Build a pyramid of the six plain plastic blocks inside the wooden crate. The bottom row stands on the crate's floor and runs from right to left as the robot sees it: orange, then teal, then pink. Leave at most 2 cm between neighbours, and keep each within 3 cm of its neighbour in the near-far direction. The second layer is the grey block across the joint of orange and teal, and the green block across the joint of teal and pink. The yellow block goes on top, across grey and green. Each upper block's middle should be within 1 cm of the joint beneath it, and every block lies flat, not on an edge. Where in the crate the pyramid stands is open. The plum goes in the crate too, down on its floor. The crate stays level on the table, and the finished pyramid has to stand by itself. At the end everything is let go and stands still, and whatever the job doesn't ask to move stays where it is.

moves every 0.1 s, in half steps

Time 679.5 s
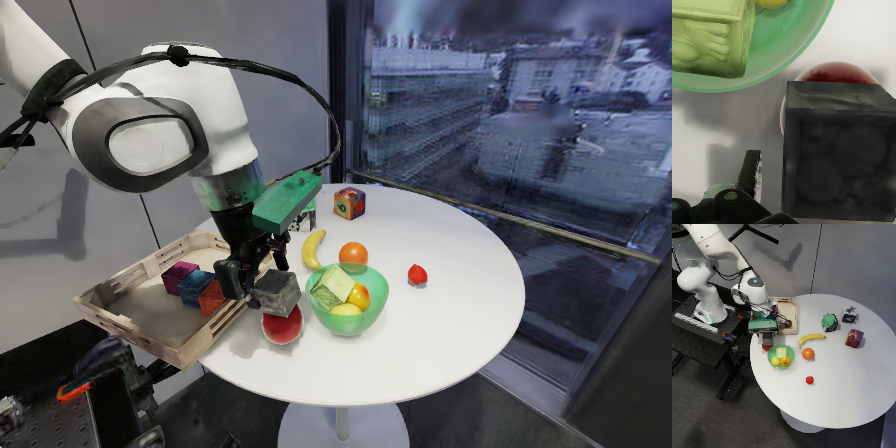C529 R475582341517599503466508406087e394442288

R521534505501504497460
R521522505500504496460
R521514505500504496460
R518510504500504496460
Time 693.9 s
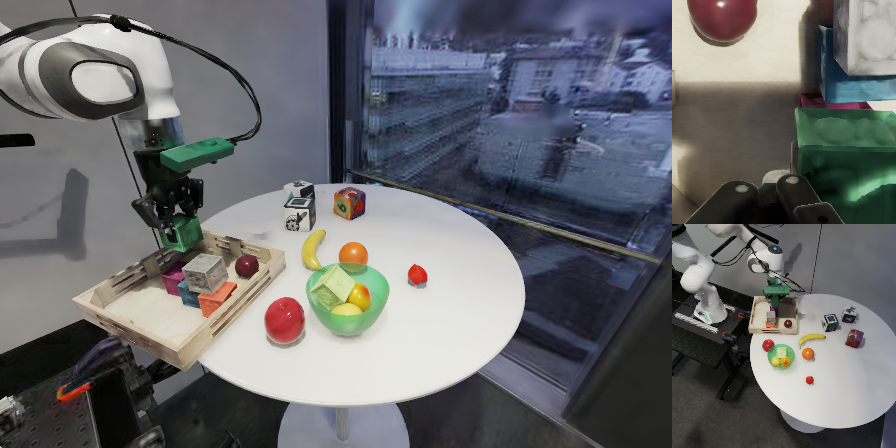C529 R425574370501600498468498405045e381442285

R494576468507488502490
R508566493505494502490
R512550508504496505490
R513542518503496503490
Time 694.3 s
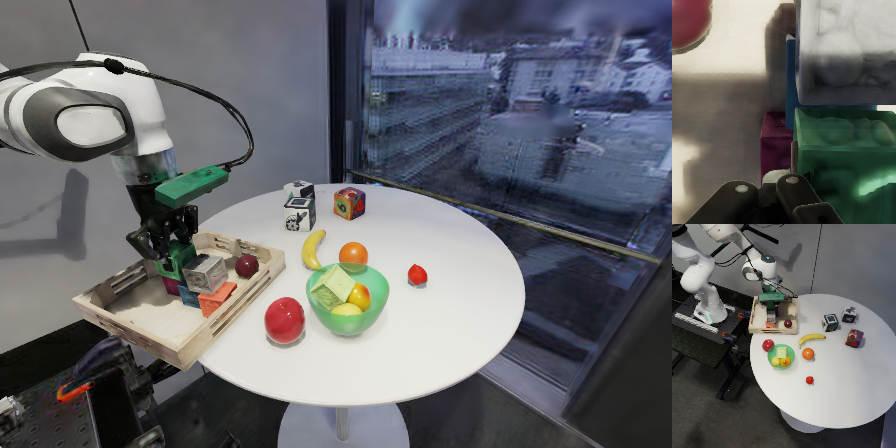C529 R424584364501600499471499404045e382442287

R513532523
R511526524
R511514524
R512506521
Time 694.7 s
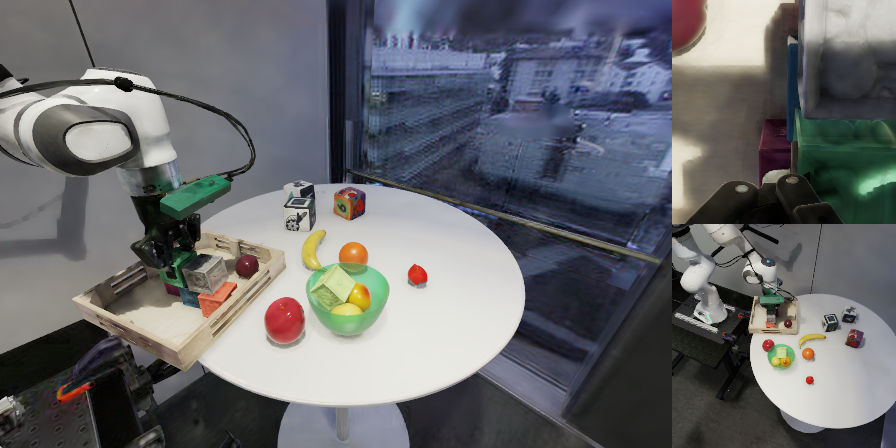C529 R424588365501600499471500404045e385442291

R512500521
R512498521
R512498521
R512498521
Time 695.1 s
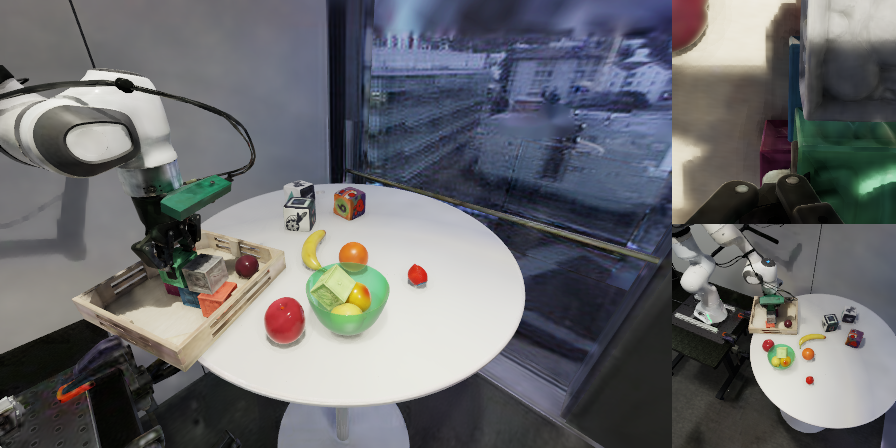C529 R424588365501600500472500404045e385442291

R512498521
R509500518
R506500515
R501502508
